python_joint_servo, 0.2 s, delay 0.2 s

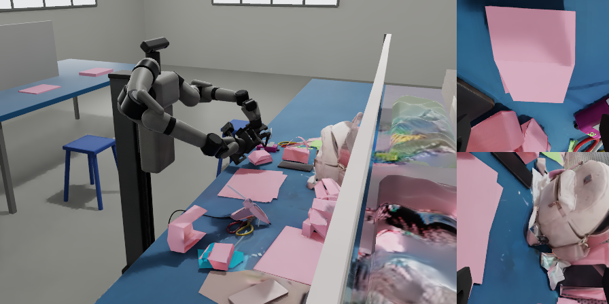R joints -55 62 -72 -100 4 -36 -14, 435 -66 230, 27 89 -38, 67 11 74, 89. L joints 40 80 53 -138 -24 -21 -90, 343 361 112, 12 26 -96, -76 64 8, 88. Camera 917 -1654 821, -32 88 -34, 94 34 0
right.servo_j([-0.967, 1.084, -1.250, -1.737, 0.063, -0.625, -0.252])
right.gripper.move(0.089)
left.servo_j([0.707, 1.396, 0.918, -2.414, -0.419, -0.373, -1.564])
left.gripper.move(0.088)

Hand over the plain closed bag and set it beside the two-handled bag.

right.gripper.move(0.090)
left.servo_j([0.682, 1.355, 0.962, -2.364, -0.371, -0.458, -1.561])
left.gripper.move(0.090)
